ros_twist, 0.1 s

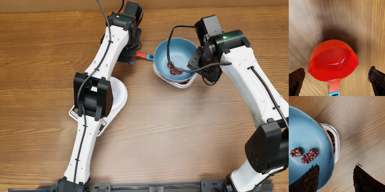R 380 -161 165, 21 1 -98, -57 -81 -13, 44. L 532 76 42, 20 -4 -98, 96 -19 20, 90. Camera 31 28 897, 34 0 -94, -3 -100 -1

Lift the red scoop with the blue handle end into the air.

right_twist: {linear: {x: 0.000, y: -0.001, z: -0.005}, angular: {x: 0.00, y: 0.00, z: 0.00}}
right_gripper: {position: 0.046}
left_twist: {linear: {x: 0.000, y: 0.000, z: 0.000}, angular: {x: 0.00, y: 0.00, z: 0.00}}
left_gripper: {position: 0.090}
